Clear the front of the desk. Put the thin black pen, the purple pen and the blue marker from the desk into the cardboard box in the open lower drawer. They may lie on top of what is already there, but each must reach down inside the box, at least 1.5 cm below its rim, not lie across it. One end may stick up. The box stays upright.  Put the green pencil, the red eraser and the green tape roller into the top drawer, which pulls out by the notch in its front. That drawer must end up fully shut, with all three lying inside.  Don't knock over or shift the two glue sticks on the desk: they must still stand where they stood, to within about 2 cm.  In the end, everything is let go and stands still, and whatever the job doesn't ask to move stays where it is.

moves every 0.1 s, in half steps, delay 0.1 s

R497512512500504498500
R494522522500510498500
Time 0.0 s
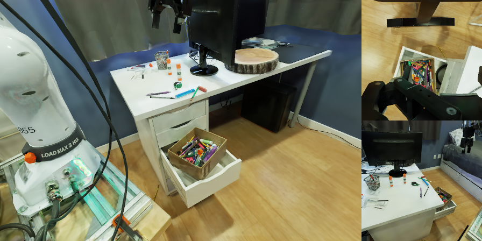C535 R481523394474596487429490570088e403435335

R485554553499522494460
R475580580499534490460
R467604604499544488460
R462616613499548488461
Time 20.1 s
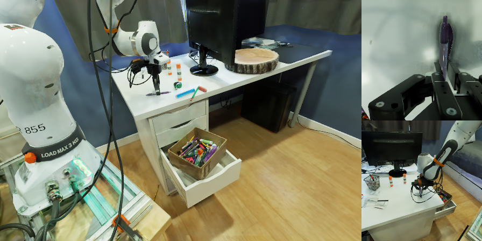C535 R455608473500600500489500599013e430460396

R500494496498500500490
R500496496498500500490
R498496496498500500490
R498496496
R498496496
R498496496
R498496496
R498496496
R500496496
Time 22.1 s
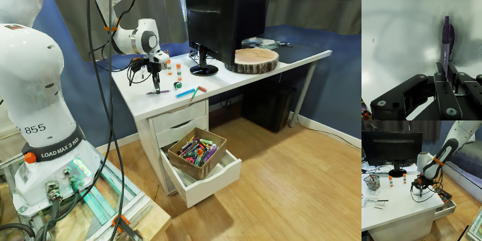C535 R455606473500600500489501599010e430458394

R591438393508470505490
R605448370509470507490
R606468361509472507490
R600482362509474507490
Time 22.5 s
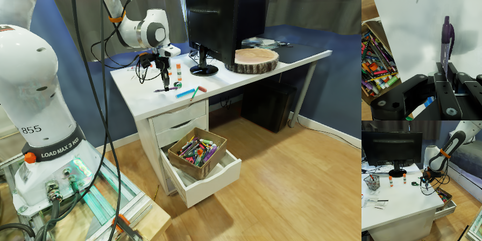C535 R471598459500600501476499597010e433452384

R595506372513470507490
R594524382515466507490
R587558395518462506490
R584586407518460506490
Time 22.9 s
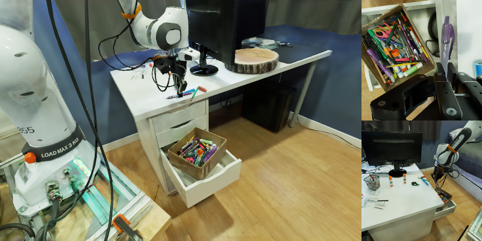C535 R487598438495600503463496593010e439449374

R568626432518462506490
R556658455518462506490
R538682483518466506490
R528694504518468506490
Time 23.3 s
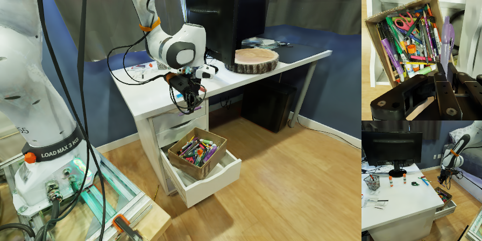C535 R497612422492599506446491584010e452456372

R522700520516472503490
R520702526516474501490
R520690528514482499490
R520678526512490499490
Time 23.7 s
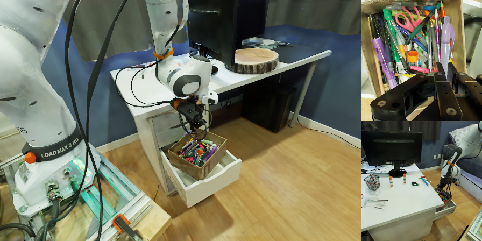C535 R497638421487599508435485575010e467475376

R522640522510496497490
R524606520508498495490
R525570516506498495490
R523544514506498495490
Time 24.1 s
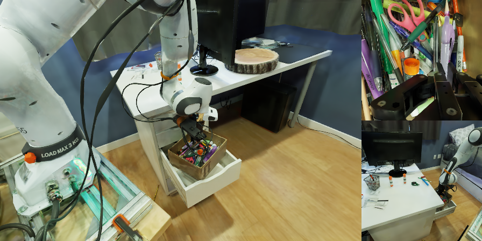C535 R497657422485598510434483573010e474491379

R519528512506498495490
R517522510506496495490
R513518507504496494514
R512518505504498494514
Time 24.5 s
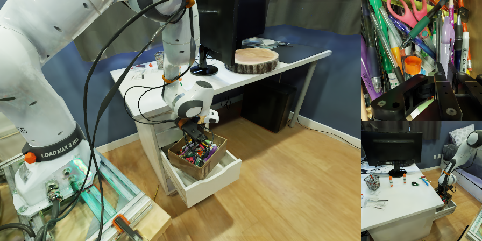C535 R499659423486598511434483573010e475495379

R510518505504498496514
R510518505504498496505
R508516505504498496500
R506512503
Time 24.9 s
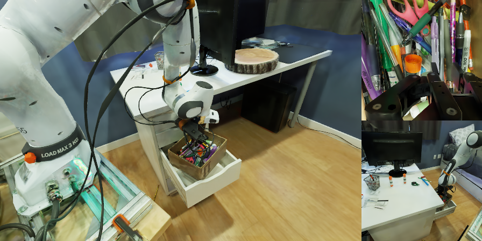C535 R499660423487598511433483572024e476496379

R504508500
hold
hold
R502494500
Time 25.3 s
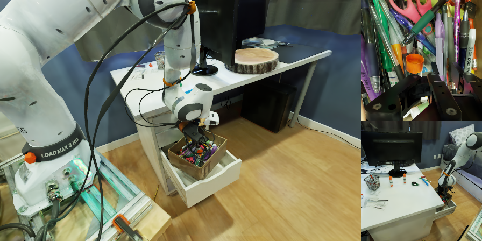C535 R500662424488599512432483572024e476498379

R498494502
R496494502
R496494502
R496496502
R496496502
R496496500
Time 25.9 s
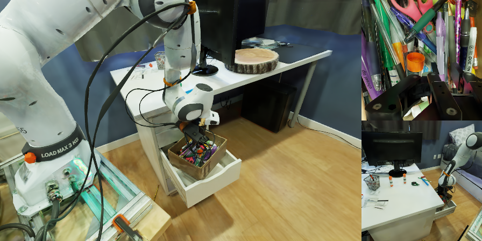C535 R500662424488598512433483572024e476498379

R496496500
R498496498
R498496498
R498496498
R498496498
R496496498
R496496498
R496496498
R498496498
hold
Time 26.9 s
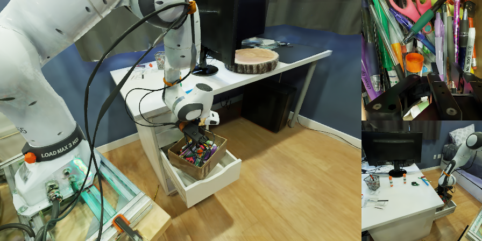C535 R500662424488598513433482572024e476498379

hold
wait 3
R500486500
R500470500
R500426500
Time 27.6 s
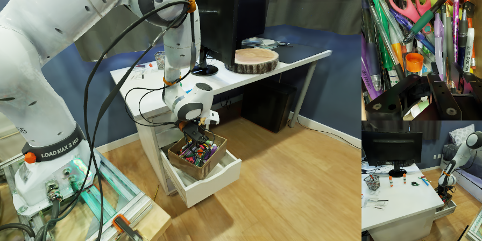C535 R500661424488598513433482572024e476496379

R500388500
R498350498496504500520
R497328494494506497520
R493316491492508497517
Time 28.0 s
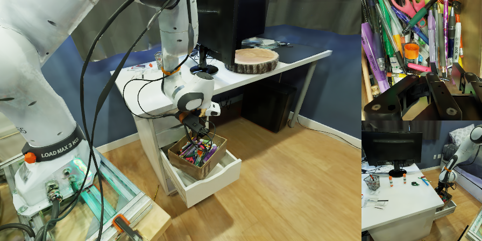C535 R501647425488598513433483572031e472485377

R487314491490510495508
R484316499490510495500
R481320506490512495500
R482328527489512493500
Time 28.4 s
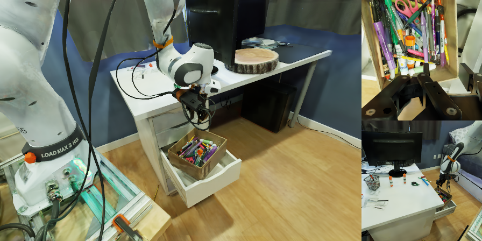C535 R501621425490599511434486574044e460464373

R482334543489514493500
R479360577489516491500
R477386604489516489500
R477432631489514489500
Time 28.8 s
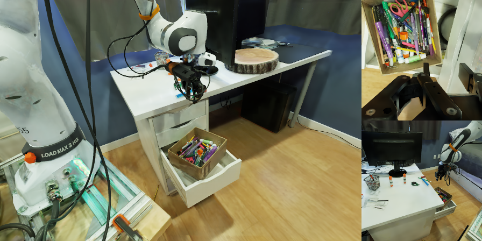C535 R498598433493599507438490578044e445451371

R483470649489512491500
R492502644489512491500
R504524637489512491500
R517540604491510493500
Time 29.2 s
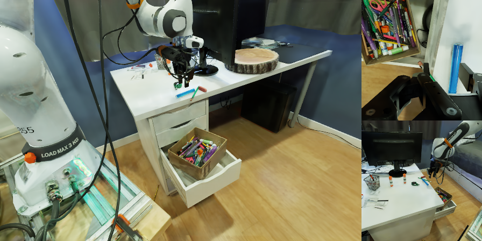C535 R490588453496600504441494581044e438450376

R526548574491508493500
R532542545493506493500
R534530525493506493500
R533520517495504494500
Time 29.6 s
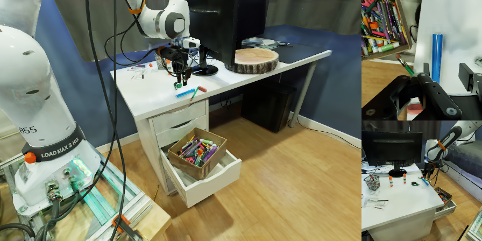C535 R489592463497600502443497582044e440455383

R529512515495504494500
R525510514495504494500
R521512514497502494500
R517512513496502496500
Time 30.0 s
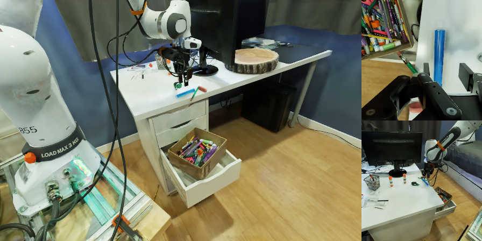C535 R491593463498600501444498583044e441456384

R511512509
R508508505
R504504502
hold
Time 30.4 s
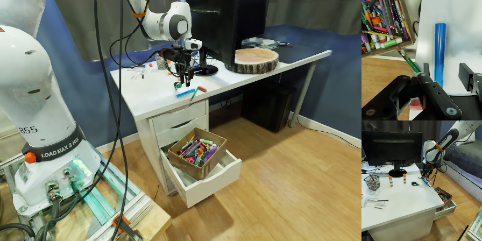C535 R493595465500600500445500583044e442458386

R498496498
R498494498
R496496498
R496496498
R496496498
R496496496
R498496496
R498496496
R498496496
R498496496
R498496496
R498498496
